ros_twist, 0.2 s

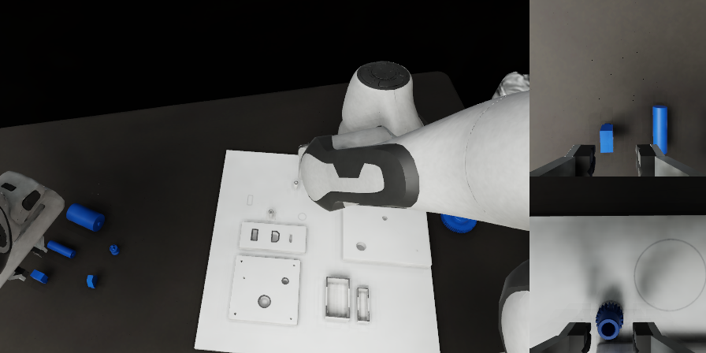R 540 -226 37, -3 0 -100, -27 -96 1, 29. L 492 331 61, -3 -6 -100, 81 -59 1, 29. Camera 143 7 765, 53 -9 -85, -18 -98 0

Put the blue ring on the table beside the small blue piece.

right_twist: {linear: {x: 0.000, y: 0.000, z: 0.000}, angular: {x: 0.00, y: -0.02, z: 0.00}}
right_gripper: {position: 0.029}
left_twist: {linear: {x: -0.001, y: -0.002, z: -0.001}, angular: {x: 0.02, y: -0.03, z: 0.00}}
left_gripper: {position: 0.029}
